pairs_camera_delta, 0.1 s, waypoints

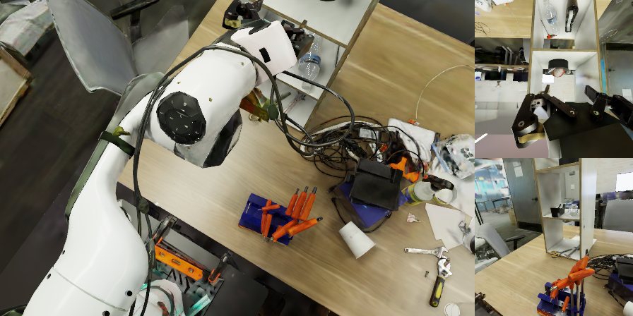R 82 -262 659, 44 -63 64, -87 -48 13, 82. Camera 1345, 1 -26 -97

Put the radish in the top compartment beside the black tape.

done
